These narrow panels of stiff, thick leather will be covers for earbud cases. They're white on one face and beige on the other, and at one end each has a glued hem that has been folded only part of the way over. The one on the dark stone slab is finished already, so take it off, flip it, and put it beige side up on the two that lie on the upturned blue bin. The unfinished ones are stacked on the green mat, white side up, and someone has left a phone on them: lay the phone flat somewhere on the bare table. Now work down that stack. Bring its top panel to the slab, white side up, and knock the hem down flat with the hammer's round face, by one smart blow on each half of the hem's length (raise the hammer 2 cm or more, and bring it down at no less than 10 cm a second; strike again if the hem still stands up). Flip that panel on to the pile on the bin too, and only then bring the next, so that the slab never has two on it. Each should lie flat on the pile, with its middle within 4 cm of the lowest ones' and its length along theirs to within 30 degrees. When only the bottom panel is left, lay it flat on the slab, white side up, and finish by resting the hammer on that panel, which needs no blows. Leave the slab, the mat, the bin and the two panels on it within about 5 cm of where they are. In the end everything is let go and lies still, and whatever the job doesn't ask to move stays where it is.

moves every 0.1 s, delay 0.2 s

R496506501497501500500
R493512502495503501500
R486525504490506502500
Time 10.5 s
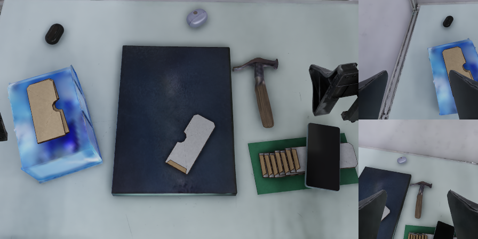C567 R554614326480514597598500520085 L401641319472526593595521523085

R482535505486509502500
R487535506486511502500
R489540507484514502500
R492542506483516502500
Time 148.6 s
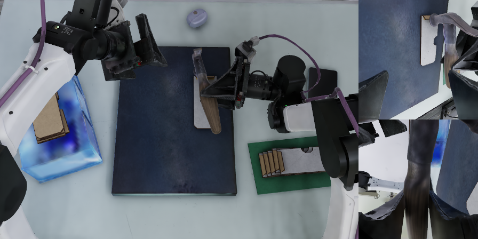C567 R507691351401503516504600506031 L476679359550576541583445502084

R500515499
R501485497
R519467496495501500490
R537453495495501500490
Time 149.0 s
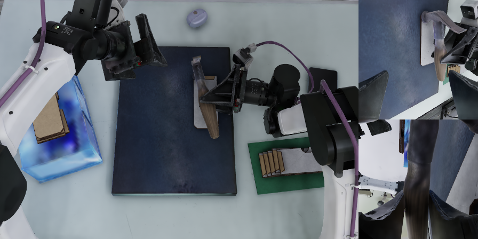C567 R506698352401501516503599510031 L476679359550576541583445502084

R534462495
R525481494496500500490
R507518490494497499490
R496545486491495499490
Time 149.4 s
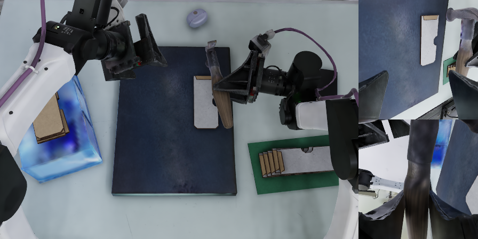C567 R514685353402501519503599511031 L476679359550576541583445502084

R495546486492495499490
R496555488492496500490
R497555488495497500490
R497551488498497500490
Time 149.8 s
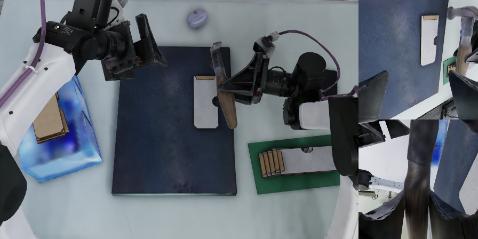C567 R517690354402502520503600509031 L476679359550576541583445502084

R497518488497497500490
R497483489498497500490
R497466490494498500490
R497452490495498500490
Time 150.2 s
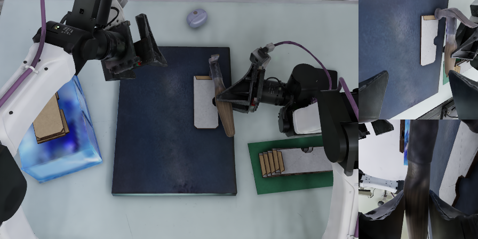C567 R517699353402501519503599510031 L476679359550576541583445502084

R501463493497501498490
R504482495496505496490
R511503500495511492490
R518514504494517488490
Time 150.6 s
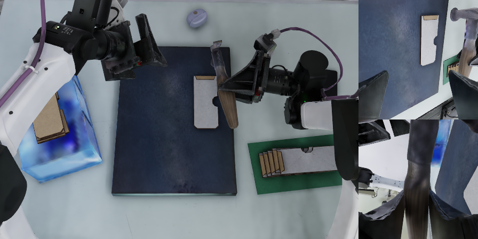C567 R517685353402501519503599513031 L476679359550576541583445502084

R523516506495520484490
R526513509498521481490
R525514508499519478490
R524519506498517476490
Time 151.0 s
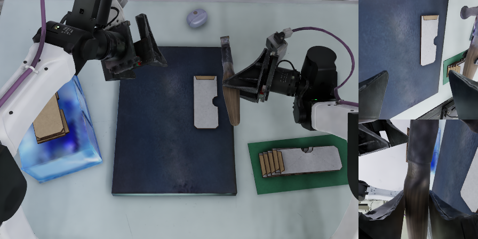C567 R521683355406511533516598511031 L476679359550576541583445502084

R523524504496514474490
R524525505496512473490
R524522507497509471490
R524518508498507471490
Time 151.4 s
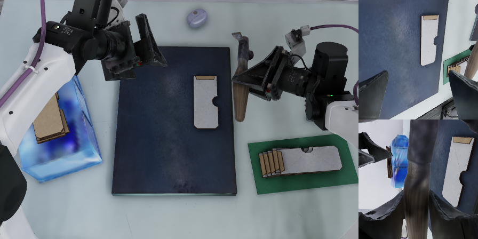C567 R527685358418531549539592507031 L476679359550576541583445502084

R523517507498505471490
R522517505497503471490
R521519503496501470490
R519520501495498470490
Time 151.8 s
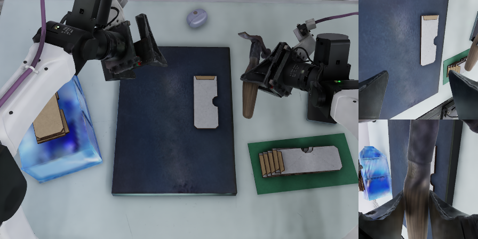C567 R535689362434552555563578501031 L476679359550576541583445502084

R517524501493496471490
R517530500491496471490
R518537500489495471490
R518541498487494471490
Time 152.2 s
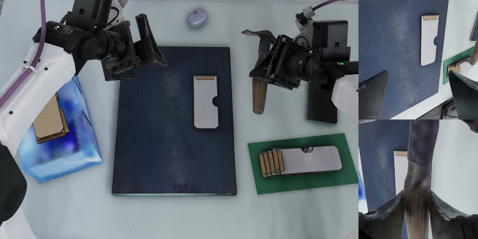C567 R541689364452568555582557502031 L476679359550576541583445502084

R518539497487493471490
R518536498487492471490
R518534498487491472490
R518534498486490472490
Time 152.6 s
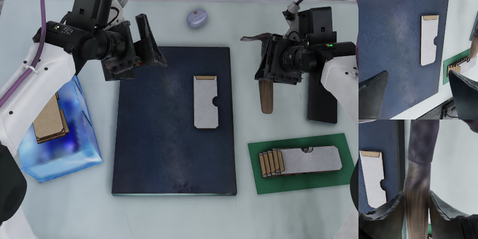C567 R546696367469583547594533503031 L476679359550576541583445502084

R517537496487491476490
R516539493487493478490
R512533490489496485490
R508531490491498490490
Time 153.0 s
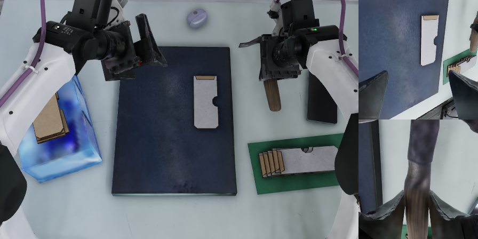C567 R549702369486591538599511510031 L476679359550576541583445502084

R504527492494499495490
R502527494496500497490
R500529494496500497490
R500531493495501497490
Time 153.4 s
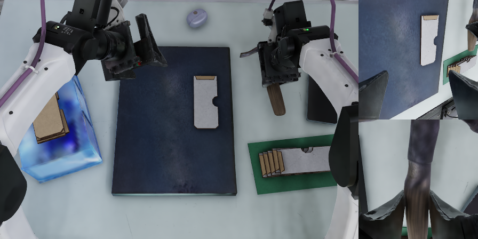C567 R552707368493594534599503514031 L476679359550576541583445502084

R500532492494501498490
R500533492494501498490
R499533491495501498490
R499532490495501498490
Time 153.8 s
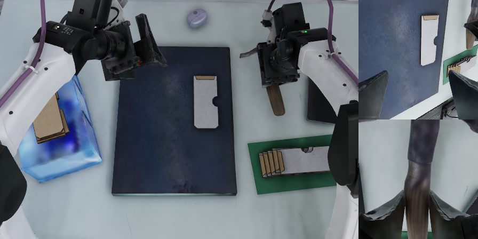C567 R552709369493594534599502514031 L476679359550576541583445502084

R499528490495501498490
R499525491495501498490
R499523492495501498490
R499523491495501498490
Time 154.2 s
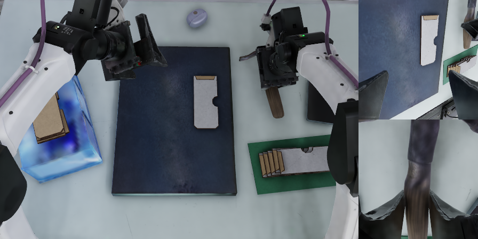C567 R552712369493594534599502514031 L476679359550576541583445502084

R499523491494501498490
R499522490494501498490
R499521490494501499490
R500514492496501499490
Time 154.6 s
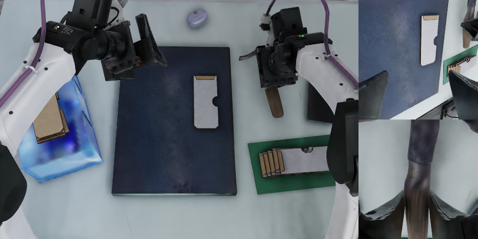C567 R552713369494594534599501514031 L476679359550576541583445502084

R501504496
hold
hold
hold
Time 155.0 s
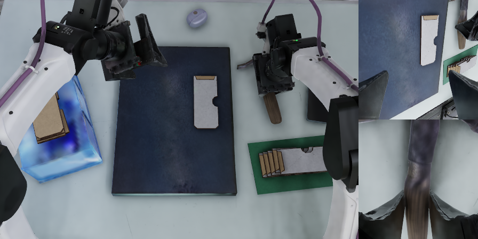C567 R552718366495595530599501514031 L476679359550576541583445502084

hold
hold
hold
hold
R500499500500500500534
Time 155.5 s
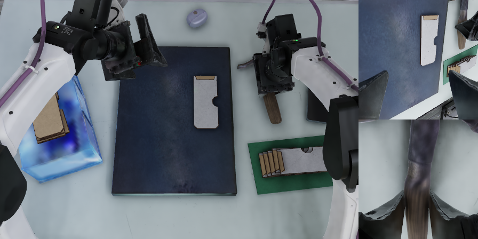C567 R552718366495595530599501513031 L476679359550576541583445502084

R500499500500500500534
R500499499500500500529
R500499497
R500494497
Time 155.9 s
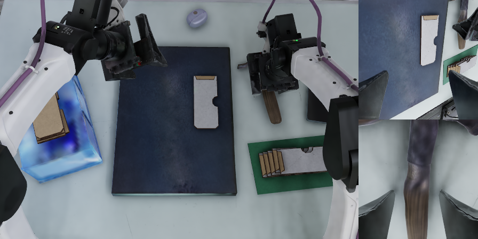C567 R552718367496595531599500513063 L476679359550576541583445502084

R500487497
R498474497
R496461498
R483455500500501501519
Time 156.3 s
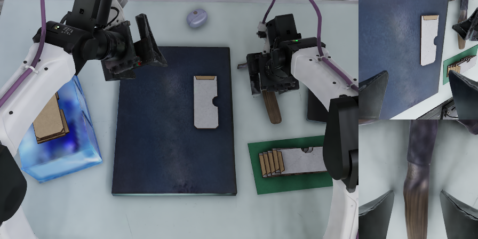C567 R552718367496595530599500513064 L476679359550576541583445502084

R471456500500502501519
R459470496498504501514
R453484491496505500500
R456494490494506500500
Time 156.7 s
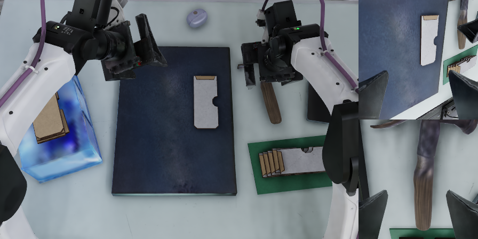C567 R547707368495595532599501512083 L476679359550576541583445502084

R459504491493507499500
R460511492492508498500
R462515491491508497500
R460515491492508497500
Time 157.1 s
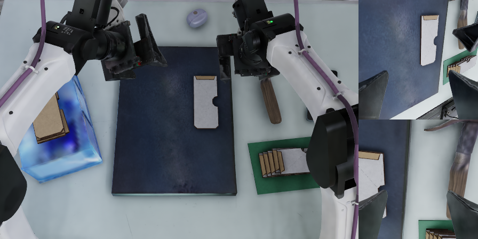C567 R532700368494594534599502510084 L476679359550576541583445502084

R462513491492508497500
R468512491493507497500
R476517492493507497500
R484522491493506496500
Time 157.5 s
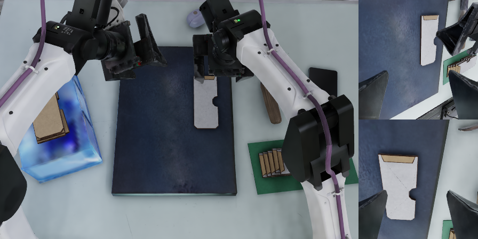C567 R517701368496595531600503505084 L476679359550576541583445502084

R491523492494505496500
R497525494494504496500
R501524495495502497500
R502523496496501497500
